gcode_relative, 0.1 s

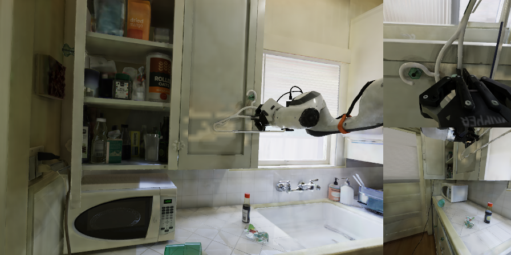R 729 -289 610, 94 -34 3, 2 -4 -100, 6. Camera 104 509 558, 83 -55 -1, -55 -83 4

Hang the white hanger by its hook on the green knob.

G91 G1 X1.7 Y-0.6 Z-2.4 A0.0 B0.0 C0.0 S0.0
